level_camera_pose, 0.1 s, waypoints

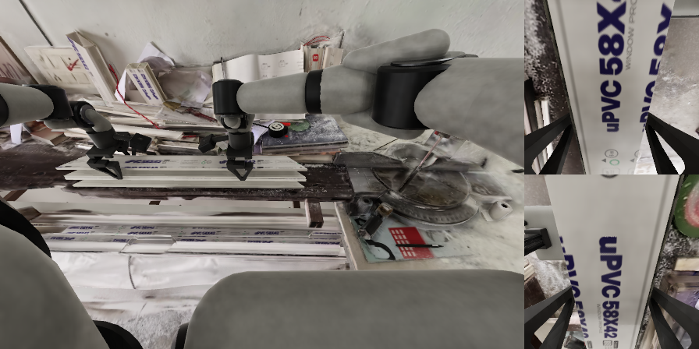R -59 407 427, 1 100 1, 1 -1 100, 81. L -415 406 432, 0 100 0, -1 0 -100, 80. Base. Camera 468, -1 72 70, 100 1 0
R485602357501600501501499600081 L396602358500600500499500400080 B500500500

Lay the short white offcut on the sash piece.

R485602356501600501500499600088 L396602358501600501498501400088
